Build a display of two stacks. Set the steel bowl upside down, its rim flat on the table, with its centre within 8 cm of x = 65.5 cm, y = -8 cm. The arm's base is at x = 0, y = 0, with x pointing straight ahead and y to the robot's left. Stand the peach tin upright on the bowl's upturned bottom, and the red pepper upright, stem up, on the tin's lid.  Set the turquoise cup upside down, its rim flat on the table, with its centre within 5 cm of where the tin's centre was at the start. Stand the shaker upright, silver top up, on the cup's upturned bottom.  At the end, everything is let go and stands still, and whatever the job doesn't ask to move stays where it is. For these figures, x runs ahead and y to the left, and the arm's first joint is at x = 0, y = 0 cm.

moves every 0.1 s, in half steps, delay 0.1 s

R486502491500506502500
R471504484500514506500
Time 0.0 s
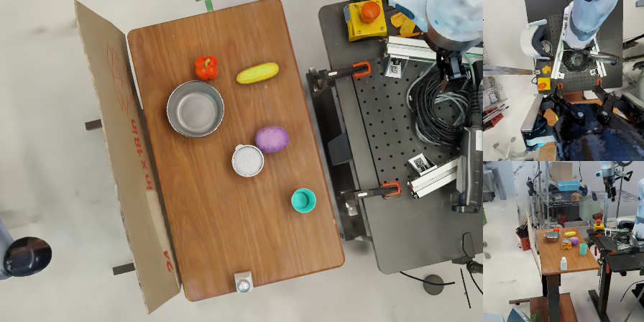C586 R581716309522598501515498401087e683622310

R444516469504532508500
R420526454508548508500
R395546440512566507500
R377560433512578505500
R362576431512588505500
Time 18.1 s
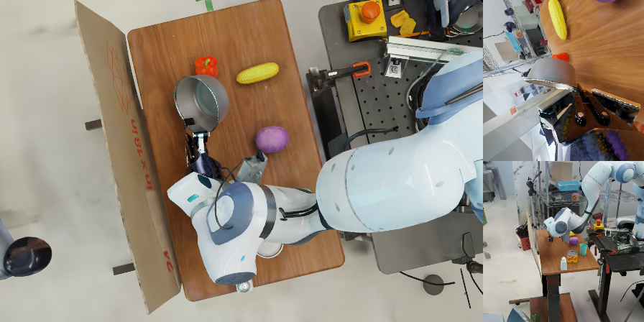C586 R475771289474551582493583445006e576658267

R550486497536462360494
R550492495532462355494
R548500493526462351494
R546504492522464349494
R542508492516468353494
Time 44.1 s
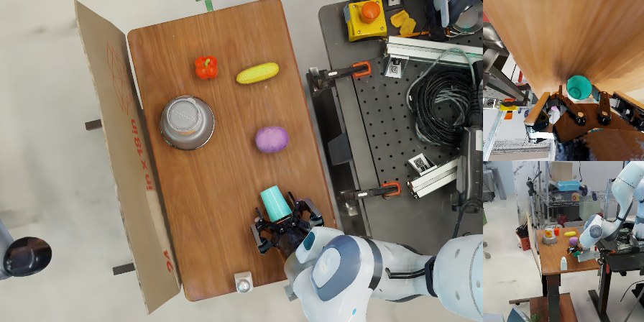C586 R518786249470574561410500456074e607648243

R498494492471500488500
R500488494459502482500
R504478498445500473500
R506466498436500467500
R508462498428498464500
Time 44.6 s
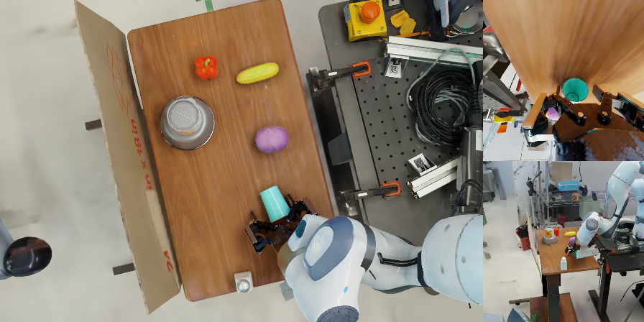C586 R517788247476585546410498457079e602644250

R508458496424498464500
R510462497422496466500
R510468495422496466500
R518478495424494464500
R524488495426494464500
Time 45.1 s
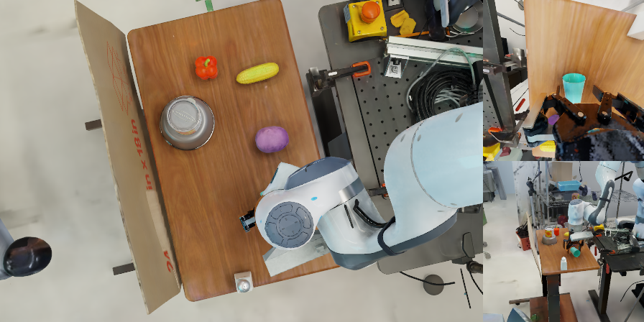C586 R518785246500600501409501459079e589635277

R522494493428494464500
R517500489428494466500
R505504482437496473500
R495508478447498479500
R487510479463498488500
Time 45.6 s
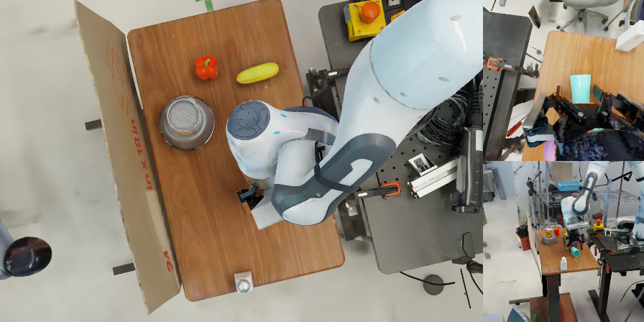C586 R522785247521589460409503458079e580637301

R483508481472496495500
R485502483482496497500
R489496485488496499500
R491494489492498500500
R492492492494498500500
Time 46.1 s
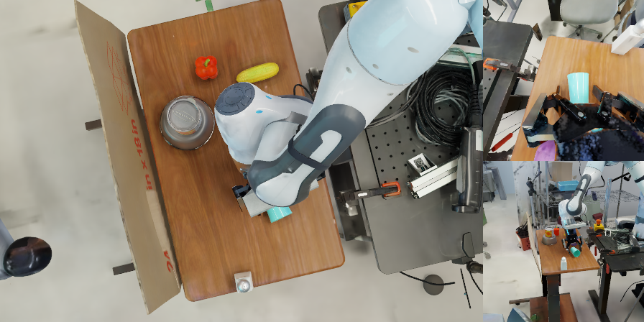C586 R521787245525583450410501457079e576643307

R494492496494498500500
R494494498
R494496500
R496498502
hold
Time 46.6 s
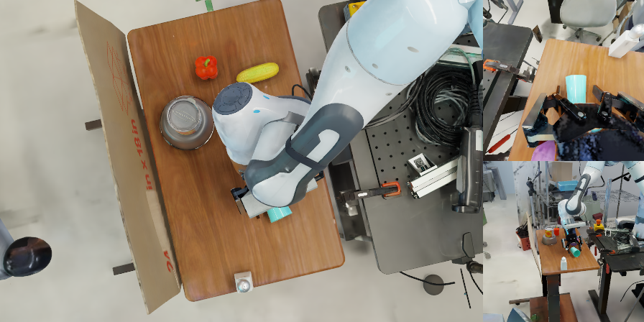C586 R520785244525582448410500456079e575643307

R500502502
hold
hold
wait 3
R500500502500500500460
R500500500500500500460
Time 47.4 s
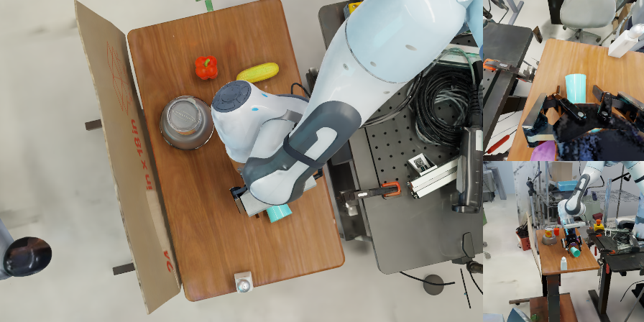C586 R520786244525582448410500456078e575643307

R500498500500500500460
R500498500500500500460
R500498500500500500460
R502498500500500500460
R498494502504500502460
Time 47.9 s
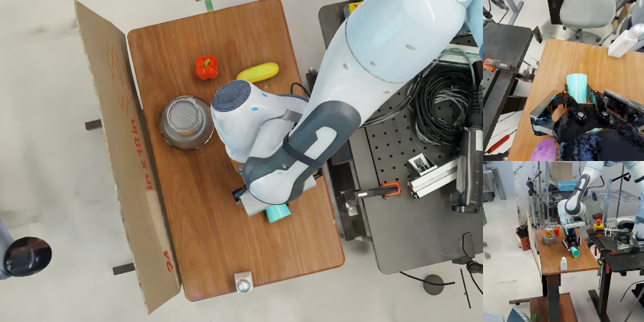C586 R520786244525581448410500456045e575643307

R496492504506500504460
R490478507517500511460
R485464513529498520490
R479452521548498531490
R479440527564500539490
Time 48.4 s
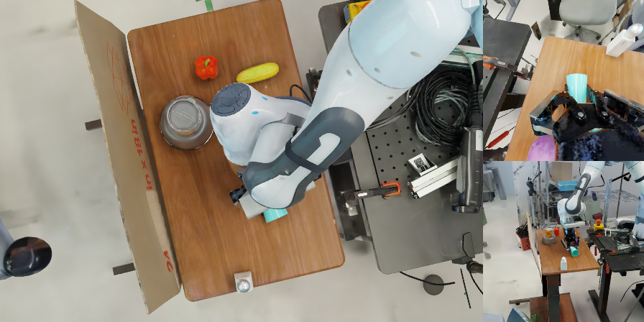C586 R517784245522585453411498455045e577641303

R480438533578500548490
R480436535583500553490
R484446545587500553490
R485458551589500553490
R477472555587500553490
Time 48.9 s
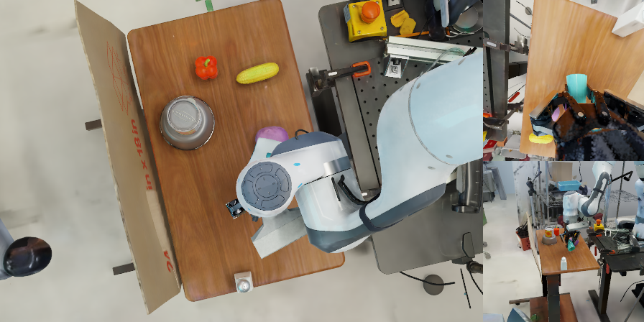C586 R511776252497600503413499450045e590631282

R467486552585498555490
R459502550585498553490
R450516545585496553490
R446534531578496548490
R447548521570494544490
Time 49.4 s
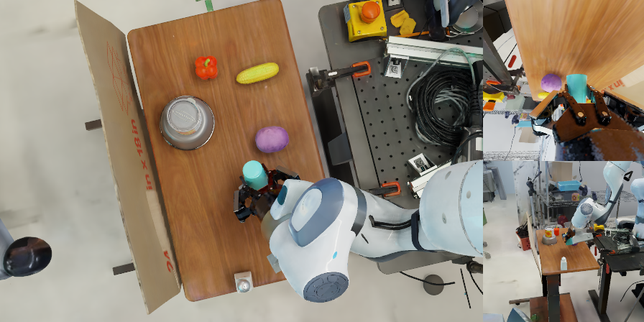C586 R507772263469578554414501449045e602636259

R455554512552494535490
R462554508541492526490
R472544506525494517490
R480534505515494511490
R486526499506496506490
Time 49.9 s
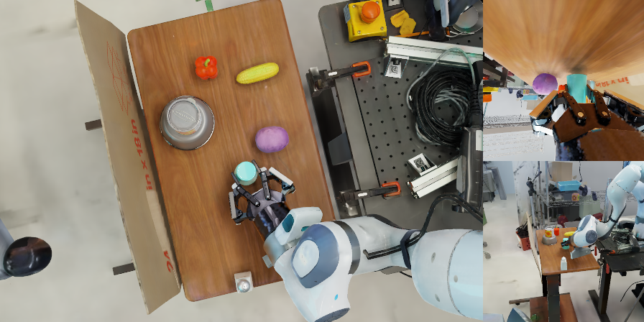C586 R502779266457553573414502449045e604654241

R492522496498496504490
R496518494498496504490
R500518496
R502518496
R502518498
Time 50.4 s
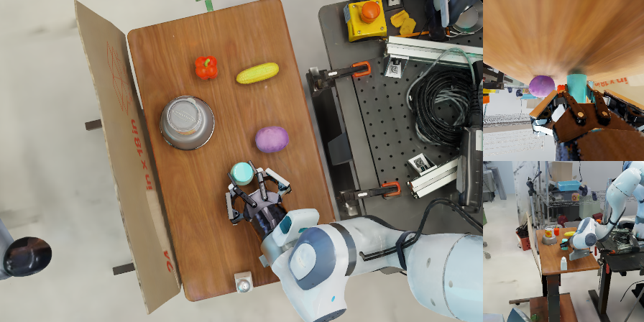C586 R500780265456551574414501449045e604657239

R502518498
R502518498
R504518498
R504518496
R504514498
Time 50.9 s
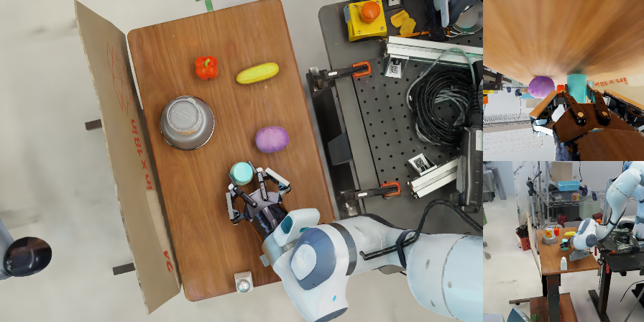C586 R500781265455550574415500447045e604657239

R502508500
R502506500
R502506500
R502506500
R502506500
R502506500
R502506500
R502506500
R504506500
R504506500
R504506500
R504504500496500498531
R504504500496500498531
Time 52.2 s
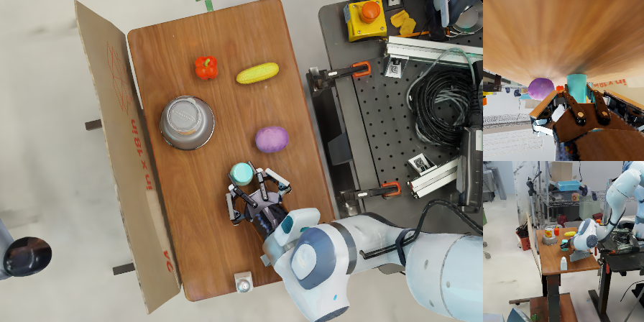C586 R500782265454550573415500447045e603658239

R504504500498500498531
R504496502500500498524
R504486494500500500515
R507482488500500500506
R515462481500502500500
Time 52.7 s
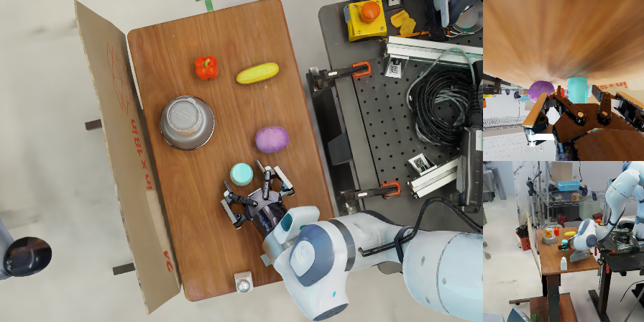C586 R501783265455552572415500447076e603657240

R523444477502504500500
R527428449488508495500
R530420425476510491500
R528422387453512481500
R523424361435514475500
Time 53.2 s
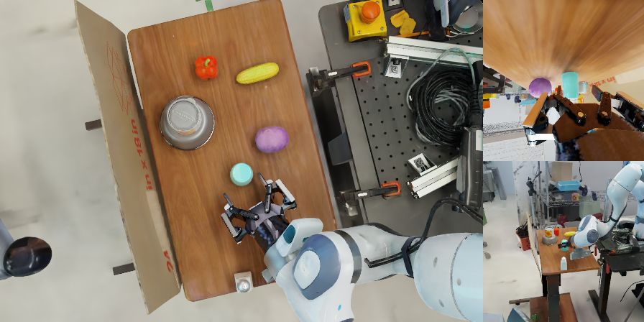C586 R501777256455559568415495448076e604651243

R514430345420520466500
R503436338412524463500
R500450344412528457500
R502466348416528453500
R507488368430524456500
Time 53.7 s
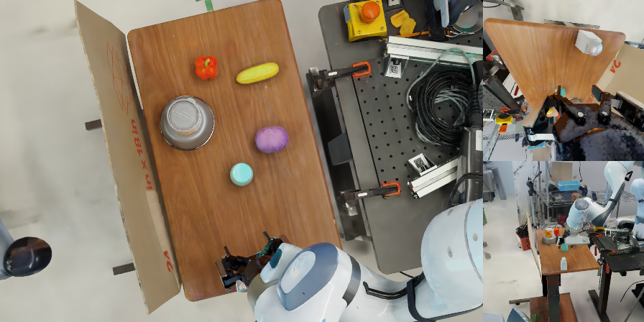C586 R503765226478592532406489468076e600638258

R510504384444518461500
R509512412464510470500
R506518432475504479500
R506522454487500485500
R510524470495498488500
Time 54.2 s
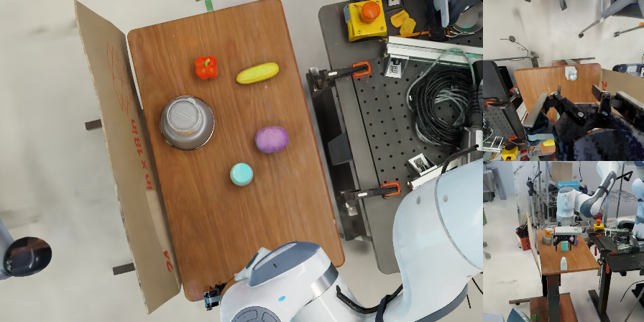C586 R502762209495600502402496481076e592638265

R511522481499496490500
R511520485499496490500
R511518487499496490500
R511518489499498490500
R508516492500498492500
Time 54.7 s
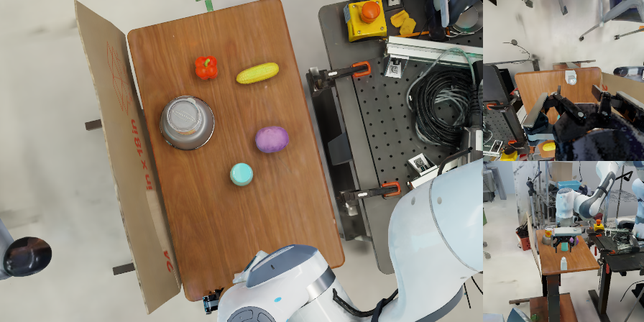C586 R503763207497600500402497481076e591639265

R504512494
R502506496
hold
hold
R502496500
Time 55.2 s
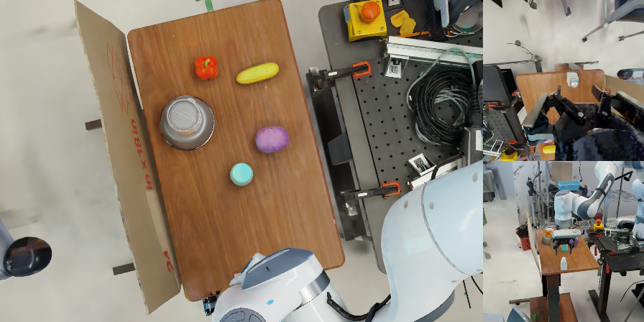C586 R503765206500600500402500480076e590642263

R502496502
R502496504
R502498506
R502498506
R502498504
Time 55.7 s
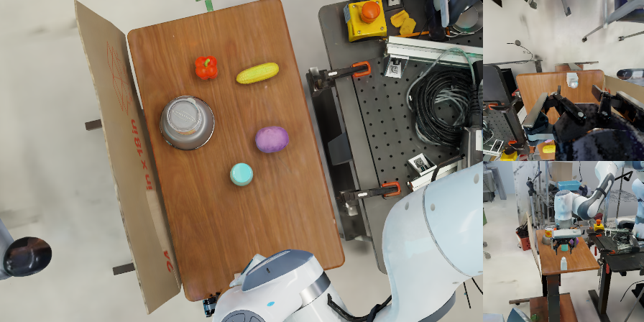C586 R503765206500600500402500480076e590642263

R504498502
R504498502
R504498502
R500504500498502502490
R496508496498502502490
R496526496498504502492
R496544496496506502500
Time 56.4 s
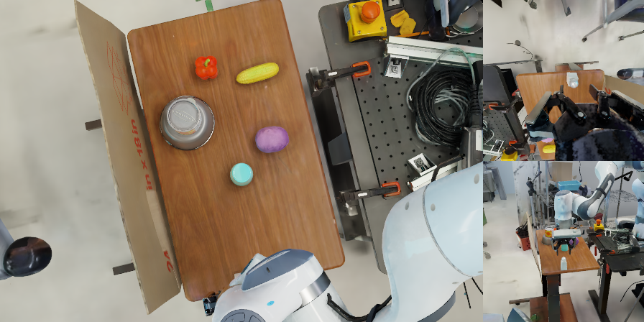C586 R503765206500600500402500480066e590642263

R496566496498506502500
R492580496498506504500
R488580493498504506500
R486574491498504506500
R490556493498502504500
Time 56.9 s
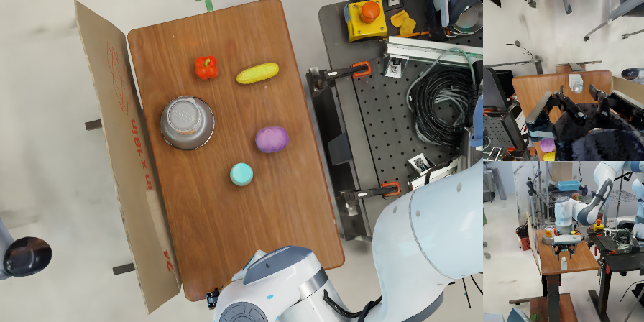C586 R504775207501600500402501482065e588645261

R492540496500502502500
R490524491
R487514489
R485510487
R485508487
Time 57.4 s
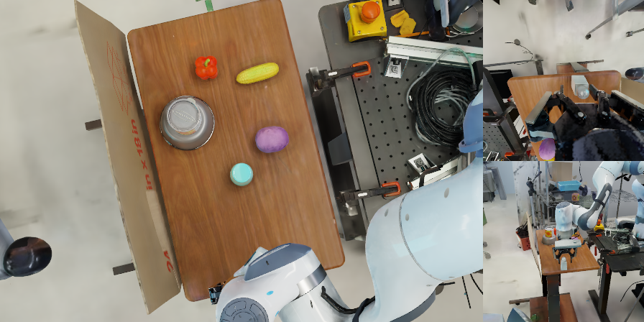C586 R505780208502600501402502482065e587648260

R487510487
R487510489
R490510491
R494506494
R498502496
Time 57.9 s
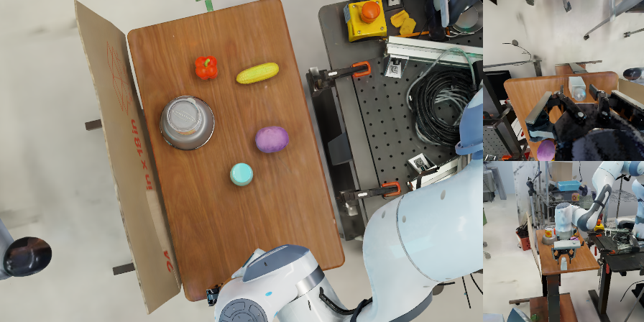C586 R504781207501600500402501483065e586649260

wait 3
R502498504
R502498504
R502498504
R502498504
R502498504
R502498504
R502498504
hold
R502498502500498500460
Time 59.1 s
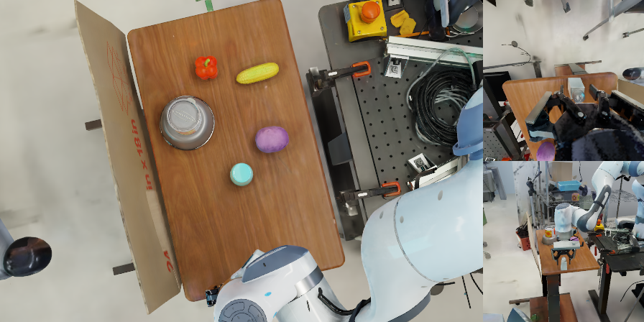C586 R503781206501600500401500483065e586650260

R502498502500498500460
R504496502500498500460
R502496502500498500460
R502496502500500500460
R502496502500500500466
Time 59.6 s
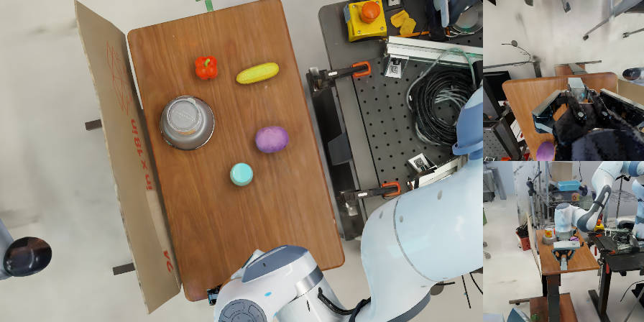C586 R503781206500600500401500483032e586650260

R502492504500498502469
R500488506500498502469
R499474524500492502469
R496460544500486502490
R494444578500476502490
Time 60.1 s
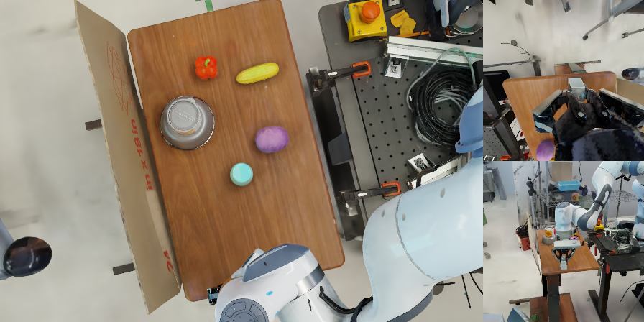C586 R503780207500600500402500481031e586648261

R492432606500468502490
R495424634500460502490
R500420650500456500490
R505424661500452500490
R509428663498452500490
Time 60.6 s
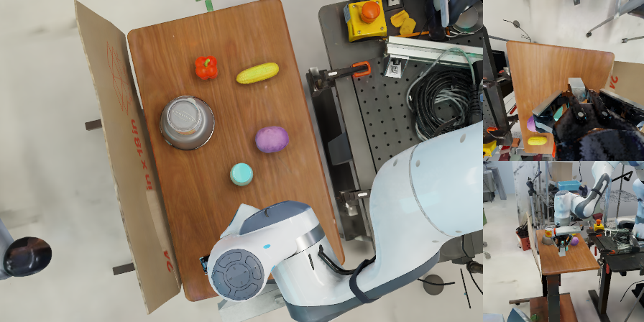C586 R499768228499600501408499462031e589637272

R512444653498454500490
R512460641498456500490
R510484607500464500490
R508504577500470500490
R508518542500480500490
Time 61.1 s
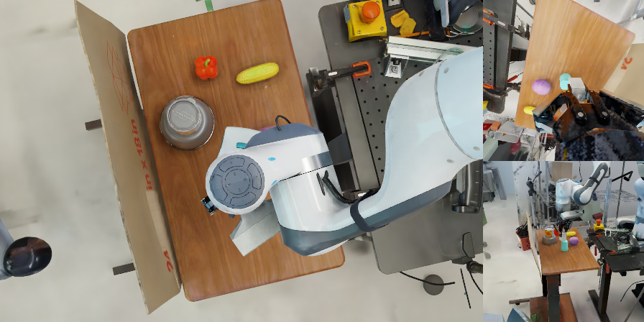C586 R500759257499600500420500440031e594627285

R505526522498486502490
R501524510498490502490
R498522506498494502490
R500516504498496500490
R500514504498498498490
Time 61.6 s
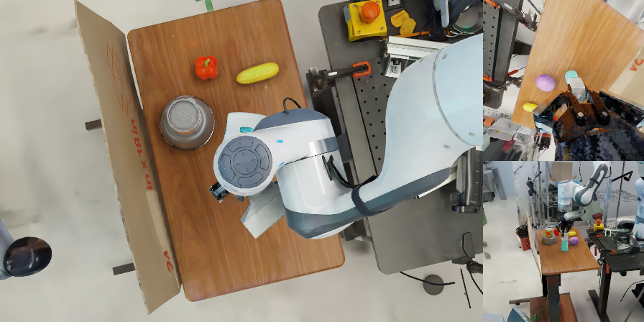C586 R502763262499600500424499435031e594627287

R498512502
R494508500
R492506500
R490506497
R490504497
R490504497
R490504497
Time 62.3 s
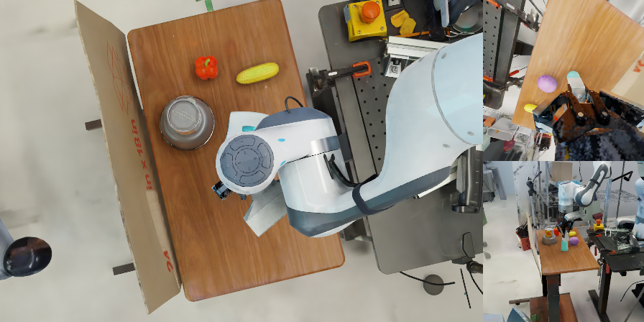C586 R503764263500600500425500434031e594627287

R490504497
R490504497
R490504497
R492504498
R494504498
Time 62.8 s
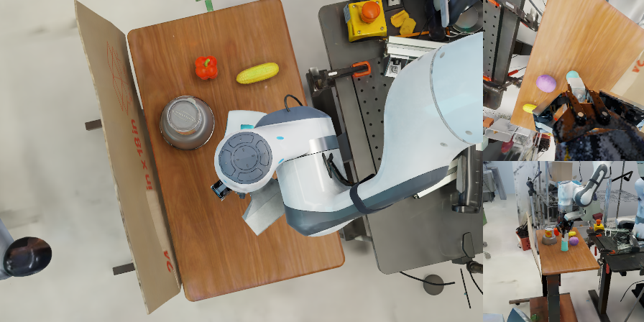C586 R503764262500600499425499434031e593627287

R496502500
hold
hold
hold
hold
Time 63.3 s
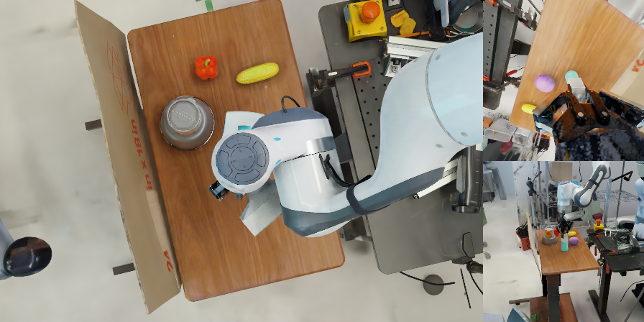C586 R502765262500600499425499434031e593628287

hold
R502500500502500498540
R502498500502500498540
R502498500502500498540
R504498500502500498537
R508494502502500496528
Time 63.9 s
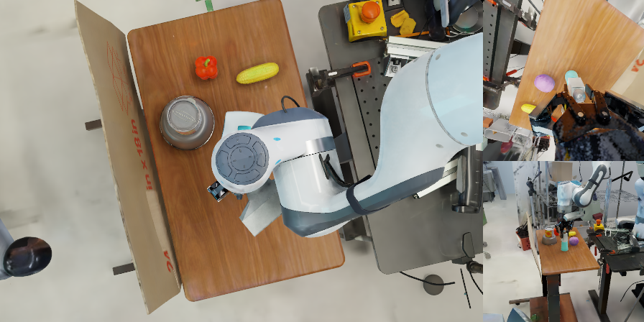C586 R502764262500600499425499434052e593628287

R512488505504500496519
R510464507504500496510
R508440506
R503408520502506498500
R500384536502512500500
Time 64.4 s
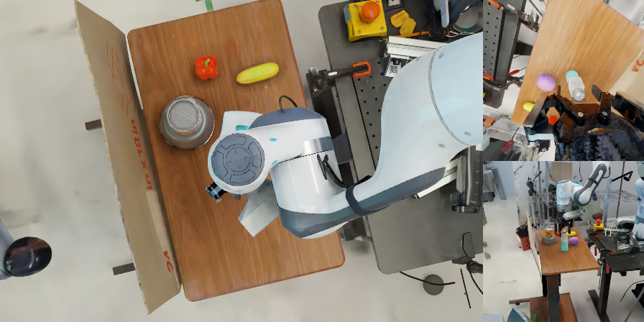C586 R502762262502600500425501434076e594627287

R490384568502526500500
R485396593500536500500
R471440623500546500500
R460480640498552502500
R452528648498556502500
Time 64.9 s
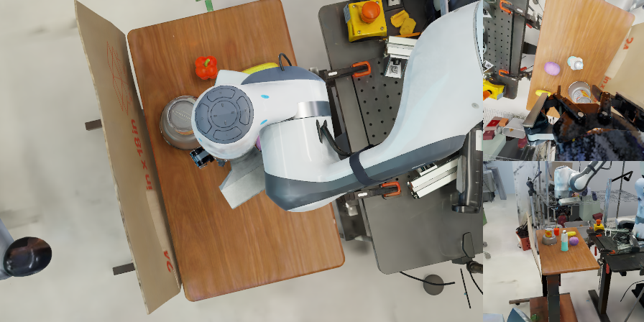C586 R496745277501600500415500447076e599622293

R442560649498556504500
R438586643500554504500
R435604637502554504500
R442598613502546502500
R447586591502540502500
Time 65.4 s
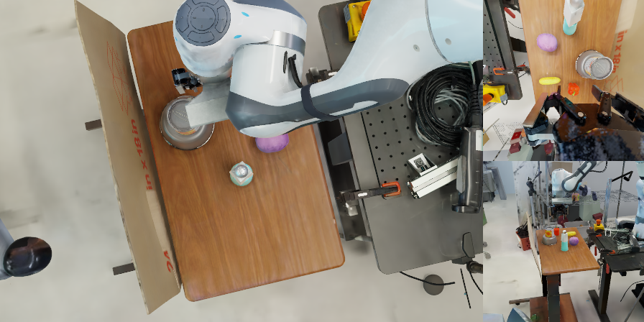C586 R488755306500600499403500477076e591627298

R461560560502530502500
R472540537502520500500
R481520517502514502500
R486506505500510502500
R490500499500508502500
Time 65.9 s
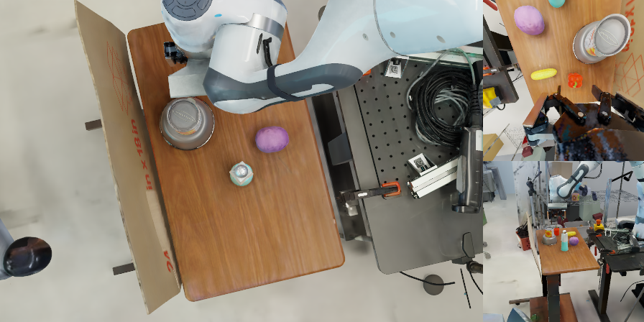C586 R484765317501600500401501490076e582635300

R494498500500508502500
R496500500500506502500
R498502500500506502500
hold
hold
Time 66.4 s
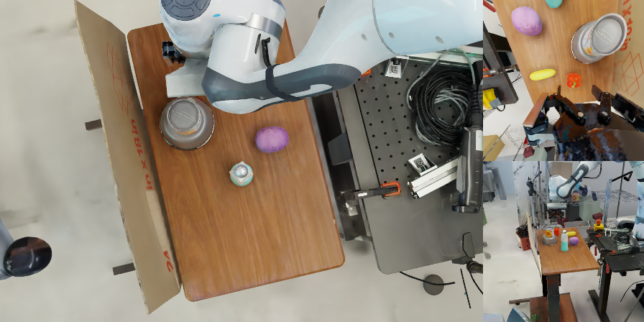C586 R483765317501600500400501491076e582635300

hold
hold
hold
hold
hold
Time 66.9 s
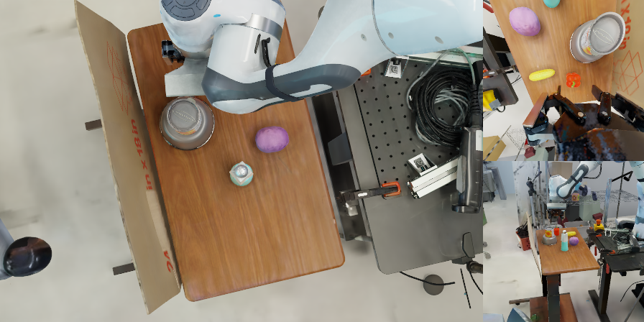C586 R483765317500600500400500493076e581636300

R498506500
R494510500500502504500
R492528500
R496544500498504502500
R500560500
